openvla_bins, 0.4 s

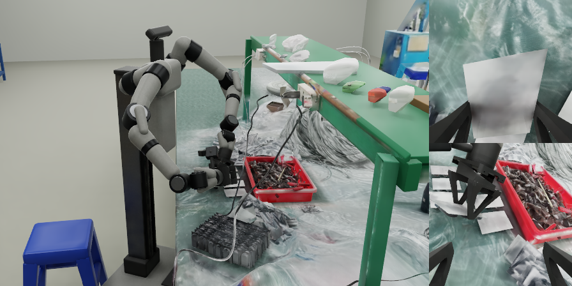R 30 121 1667, 29 1 96, 95 -15 -29, 89. L 9 153 1831, -29 95 -14, -42 1 91, 59. Camera 840, 0 -94 -34

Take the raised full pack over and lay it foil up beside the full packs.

130 132 113 109 125 136 254 115 137 132 172 159 104 154
